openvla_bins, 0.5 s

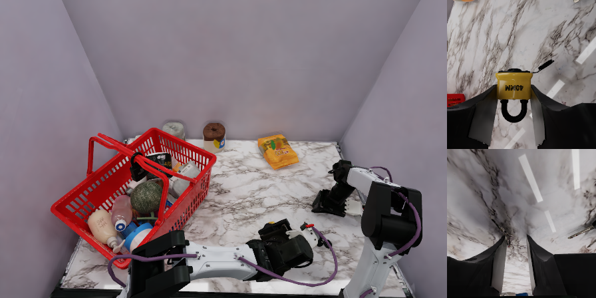R 381 242 899, -5 71 71, -39 64 -67, 29. L 168 278 744, 37 -20 91, 52 85 -2, 44. Camera 826, 1 -70 -72

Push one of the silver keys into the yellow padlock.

128 128 127 127 128 128 73 128 128 128 128 128 128 73
